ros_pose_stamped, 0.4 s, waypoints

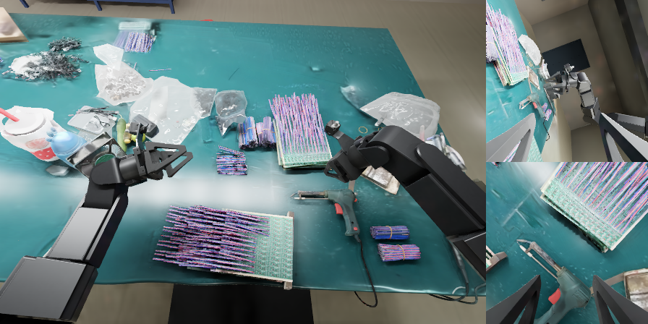R 507 -233 139, 23 21 -95, 69 -72 1, 54. L 482 153 225, 32 -94 11, -35 -1 94, 67. Base. Camera 219 24 651, 50 -1 -87, 2 -100 3
right_pose: {position: {x: 0.5068, y: -0.2330, z: 0.1390}, orientation: {x: -0.916, y: -0.368, z: -0.148, w: 0.056}}
right_gripper: {position: 0.0543}
left_pose: {position: {x: 0.4817, y: 0.1528, z: 0.2254}, orientation: {x: 0.666, y: -0.001, z: 0.244, w: 0.705}}
left_gripper: {position: 0.0673}
base: {forward: 0.0000, left: 0.0000, turn_left: 0.000}

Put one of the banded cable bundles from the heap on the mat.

right_pose: {position: {x: 0.5866, y: -0.1183, z: 0.1551}, orientation: {x: -0.964, y: -0.192, z: -0.179, w: 0.036}}
right_gripper: {position: 0.0562}
left_pose: {position: {x: 0.4817, y: 0.1527, z: 0.2252}, orientation: {x: 0.666, y: -0.002, z: 0.244, w: 0.705}}
left_gripper: {position: 0.0682}
